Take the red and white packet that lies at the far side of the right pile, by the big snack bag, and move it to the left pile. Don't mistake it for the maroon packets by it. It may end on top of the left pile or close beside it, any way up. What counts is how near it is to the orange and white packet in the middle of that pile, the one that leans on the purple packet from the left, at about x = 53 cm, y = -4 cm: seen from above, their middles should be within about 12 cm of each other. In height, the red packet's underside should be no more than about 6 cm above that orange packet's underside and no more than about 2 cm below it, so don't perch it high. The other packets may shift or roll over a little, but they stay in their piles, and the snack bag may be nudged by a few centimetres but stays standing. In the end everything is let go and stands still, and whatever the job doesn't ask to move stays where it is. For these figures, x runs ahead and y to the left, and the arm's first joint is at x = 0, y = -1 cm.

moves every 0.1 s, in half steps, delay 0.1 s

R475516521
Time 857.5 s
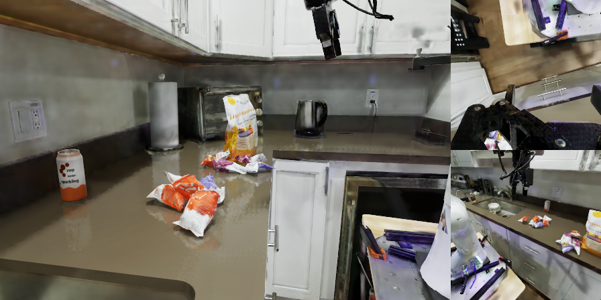C513 R560489413529596501453516413088e631426336

R447532542
R414552570505500504500
R390566588506502507500
R376572599509504509500
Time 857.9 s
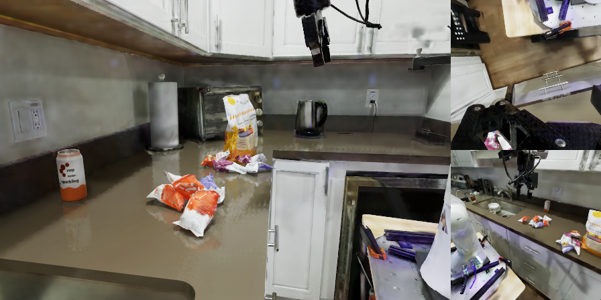C513 R554494419528596504454516413088e627424340

R369570604510504511500
R367570605511504514500
R367568605513504515500
R367566603513506515500
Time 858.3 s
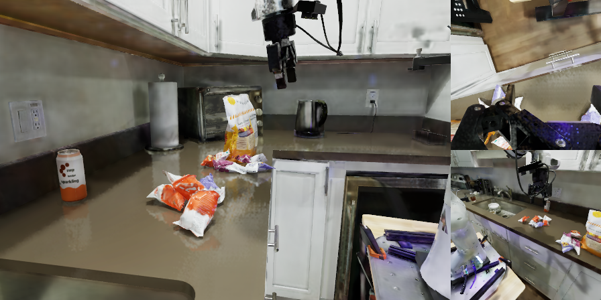C513 R537505433522597510453519414088e612420349

R367566603513506515500
R367568605512504517500
R366572607512504517500
R369574609514504518500
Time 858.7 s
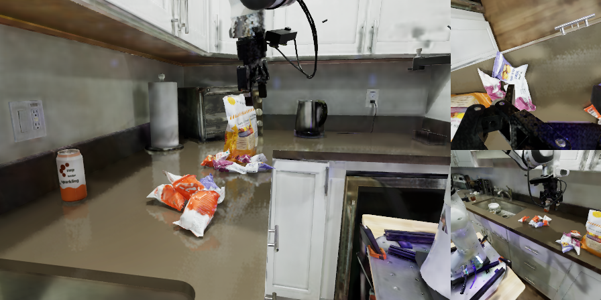C513 R519516447514598517452521415088e596420359

R371578610515506516500
R377578606513506515500
R383578604513504515500
R396574599510504511500
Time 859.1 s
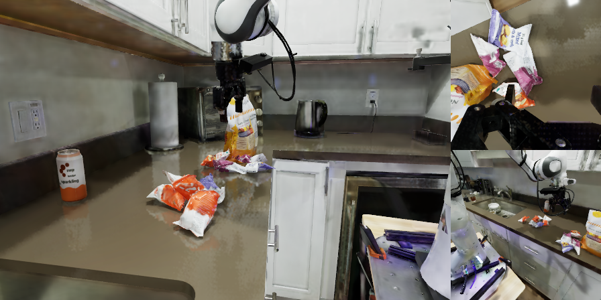C513 R502528461507597523449523417088e580424369

R407570594508504511500
R424564586506504507500
R436558580504504506500
R450550569
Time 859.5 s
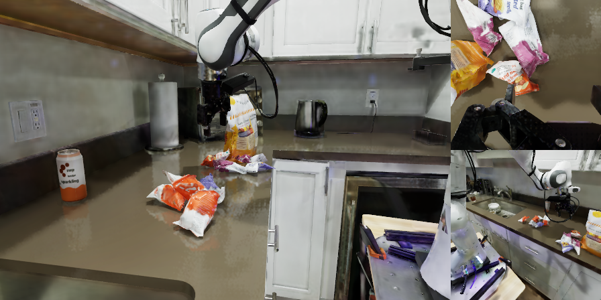C513 R490540472504596527448525418088e567431377

R459544560
R469528543
R476512528
R481498517
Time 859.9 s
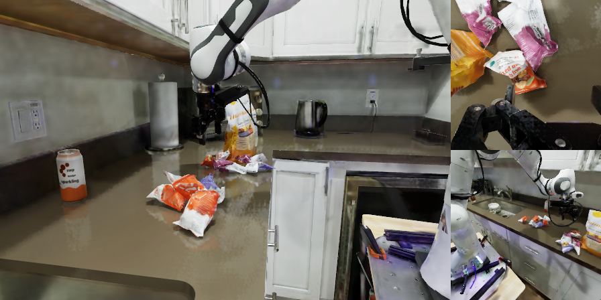C513 R486547479504596528446525420088e560437382

R484492510
R488490507
R492494507
R496498505
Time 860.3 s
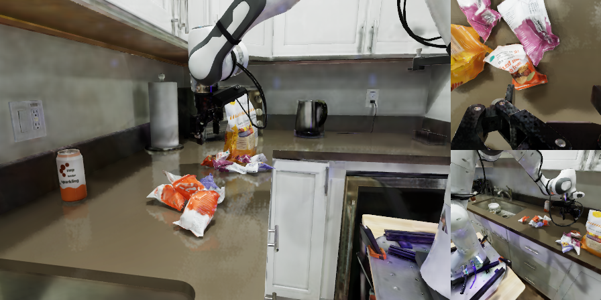C513 R485547480503596528446525420088e559438383

hold
hold
hold
hold
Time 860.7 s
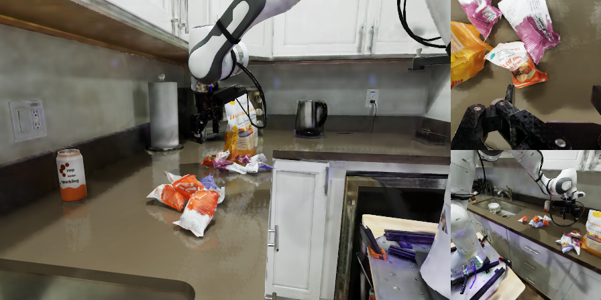C513 R484547481502596528446524419088e559438383

hold
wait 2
R498516519498500499500
R495532539496500500500
R490552559491498500500
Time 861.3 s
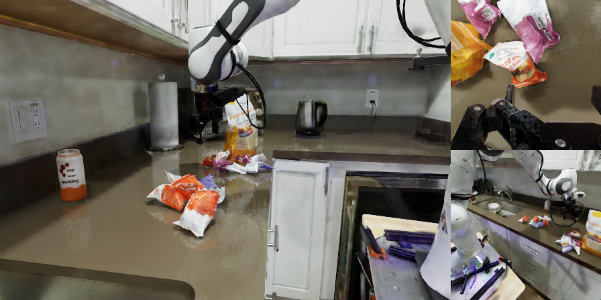C513 R484547482502596527446524419088e559440384

R487568574489496499500
R485576575489496499500
R486576568489496499500
R485572550492498498500
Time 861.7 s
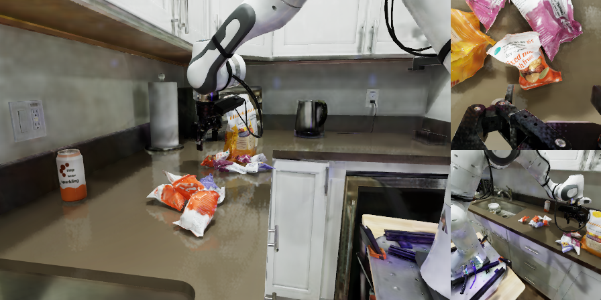C513 R483556491500597523447520417088e555447392

R487566536493498497500
R491558520
R493550510
R497540505
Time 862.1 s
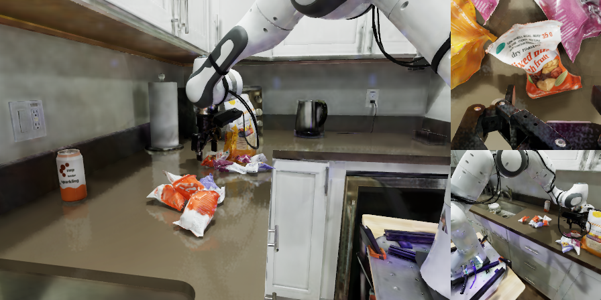C513 R482567497500598521448518416088e552456399

R498532504
R498518504
R497508501
hold
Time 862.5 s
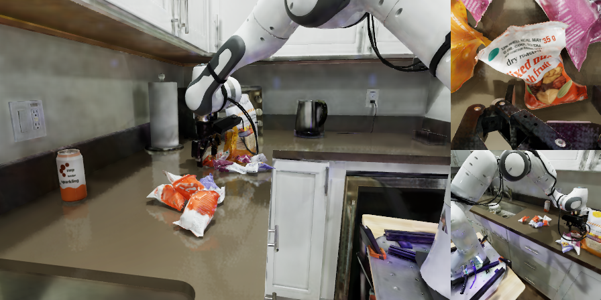C513 R482572498501598520448517416088e551459400

hold
hold
hold
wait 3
R503498499500500500460
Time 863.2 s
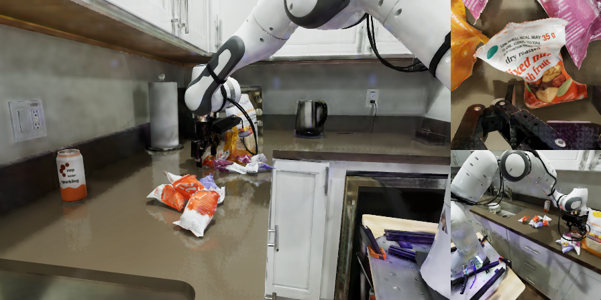C513 R482572498500598520449517416088e551460400

R503498499500500500460
R503498499500500500460
R503498499500500500460
R503498499500500500460
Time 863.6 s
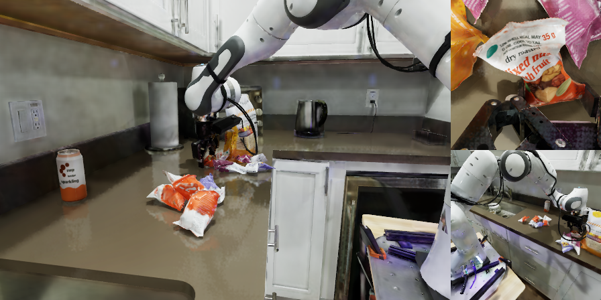C513 R482572498500598520449517416066e551460400

R503498499500500500460
R504480486500500500460
R507462475
R511434459
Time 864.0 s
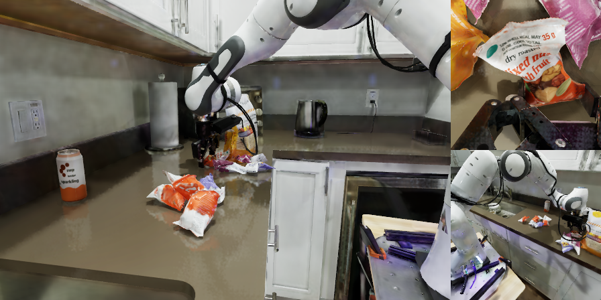C513 R482572498500598520449517416066e551459400

R516410441
R522402431
R528404427
R531432439498504495490
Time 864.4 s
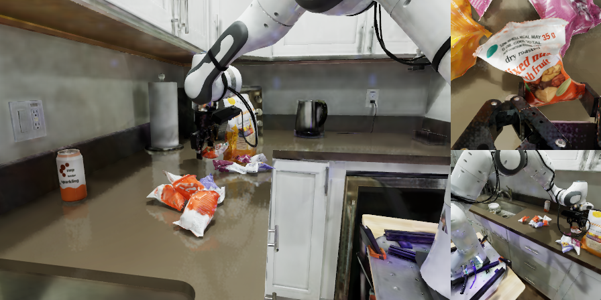C513 R481562494498598521449517416066e553453397

R529460456499504493490
R529484472499504493490
R526496481501504494490
R524498487501504494490
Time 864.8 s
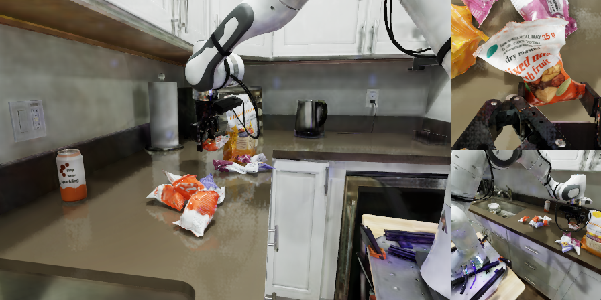C513 R482555489498598519450515415066e556447393

R520494490503504495490
R515490492503504495490
R510490493
R505492494
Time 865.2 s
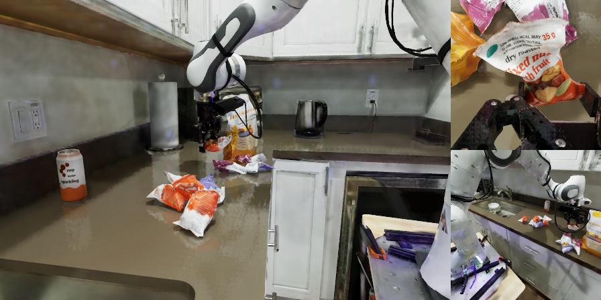C513 R484556488500598520449517416066e556446392

R504496497
hold
hold
R499504502
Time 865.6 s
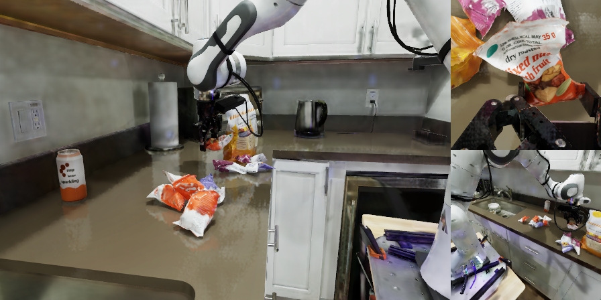C513 R485555487501598520449518416065e557445391

R496502503
R496502503
R496502503
R496502503
R496502503
R496502503
R506498463
R516494424500496500490
R527490378500480500490
R534482343501462503490
R540476335502446505490
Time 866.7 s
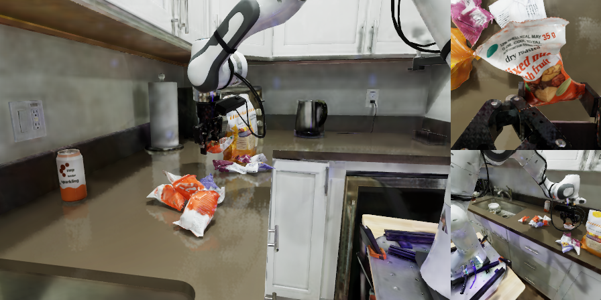C513 R486556478502598519452518414065e559441387

R544474335500434504490
R549474344500428504490
R550474351502426505490
R546476356501424507490
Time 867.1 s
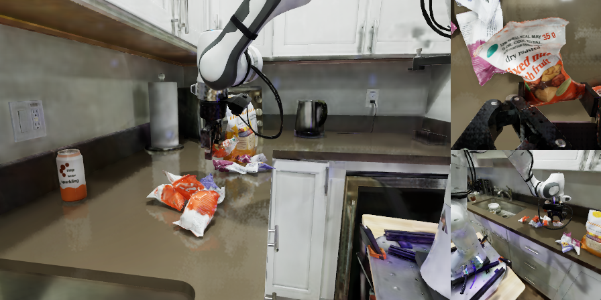C513 R489554456497598518480517404065e568431377

R545476358501424507490
R542476358501424507490
R540476362500426509490
R538480363500426509490
